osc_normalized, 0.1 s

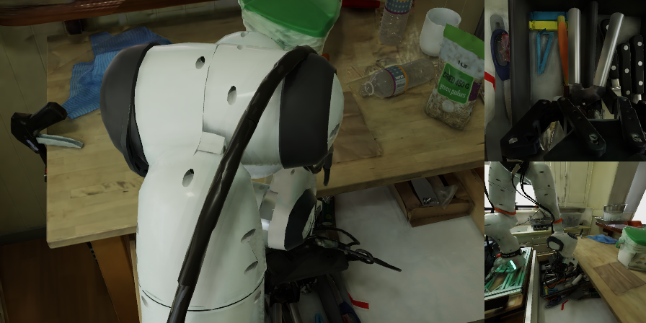R 321 -175 -124, -24 5 -97, -7 100 7, 51. Camera -190 2 860, 66 -13 -74, -19 -98 0

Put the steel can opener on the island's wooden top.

[0.051, 0.012, 0.172, 0.000, 0.000, 0.000, 0.77]
